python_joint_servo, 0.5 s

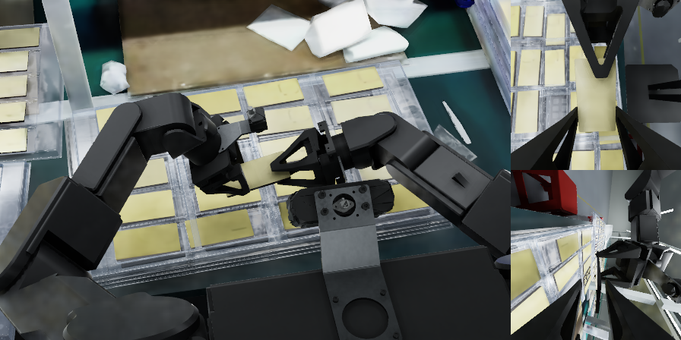R joints -38 24 48 -71 61 1 -61, 470 -19 111, -4 97 -25, -3 25 97, 35. L joints 49 -21 -48 70 55 -57 -68, 474 46 110, 1 -54 -84, -100 -1 0, 53. Camera -355 150 1170, 62 -10 -78, -16 -99 0
right.servo_j([-0.668, 0.421, 0.845, -1.231, 1.061, 0.026, -1.068])
right.gripper.move(0.035)
left.servo_j([0.851, -0.358, -0.836, 1.219, 0.952, -0.998, -1.183])
left.gripper.move(0.053)

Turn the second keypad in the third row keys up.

right.servo_j([-0.680, 0.417, 0.844, -1.234, 1.067, 0.026, -1.062])
right.gripper.move(0.000)
left.servo_j([0.855, -0.355, -0.839, 1.216, 0.953, -1.002, -1.183])
left.gripper.move(0.046)
